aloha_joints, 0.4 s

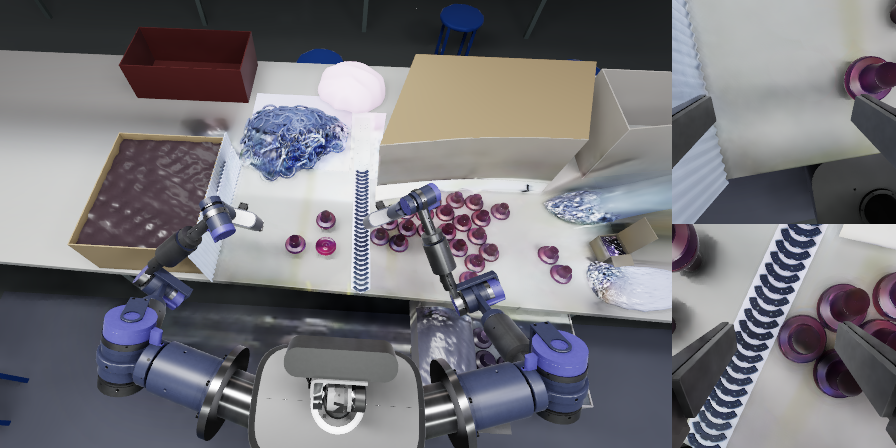R joints 142 -85 -104 -80 17 104 7, 585 -114 148, 36 19 -91, 44 -90 -1, 62. L joints 45 64 -58 -113 -38 116 -48, 506 334 207, 34 -7 -94, -20 -98 0, 89. Camera -103 4 1314, 50 2 -87, 6 -100 1
[0.792, 1.121, -1.005, -1.980, -0.670, 2.029, -0.834, 0.99, 2.472, -1.486, -1.807, -1.403, 0.300, 1.824, 0.114, 0.69]

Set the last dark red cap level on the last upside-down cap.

[0.794, 1.121, -1.006, -1.975, -0.674, 2.026, -0.829, 1.00, 2.343, -1.361, -1.744, -1.488, 0.339, 1.851, 0.097, 0.70]
